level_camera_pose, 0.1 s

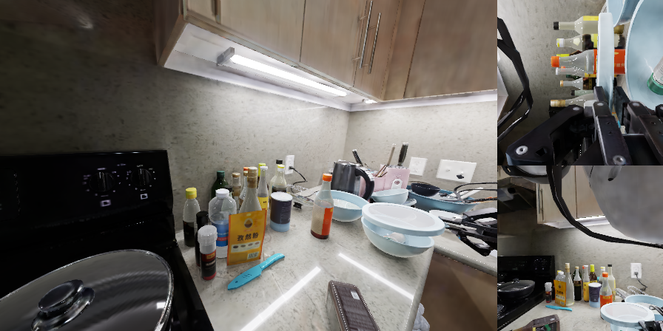R 581 242 411, -83 1 56, 1 100 0, 14. Camera 393, 1 21 98, 100 -3 0
R645561353417501556501600500014

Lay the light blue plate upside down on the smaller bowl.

R649563357420500561500600500000
